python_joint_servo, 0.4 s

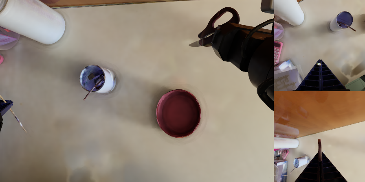R joints -25 -42 -4 -114 -62 80 -52, 464 -200 237, 58 44 -69, -3 -83 -56, 6. L joints -21 66 -5 -133 70 94 68, 325 250 209, 27 -17 -95, -47 -88 3, 3. Camera 303 -200 861, 7 24 -97, 2 -97 -24
right.servo_j([-0.444, -0.730, -0.074, -1.986, -1.081, 1.401, -0.909])
right.gripper.move(0.006)
left.servo_j([-0.359, 1.152, -0.095, -2.316, 1.214, 1.632, 1.186])
left.gripper.move(0.003)

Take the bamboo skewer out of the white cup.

right.gripper.move(0.000)
left.servo_j([-0.370, 1.208, -0.255, -2.266, 1.208, 1.670, 0.972])
left.gripper.move(0.000)
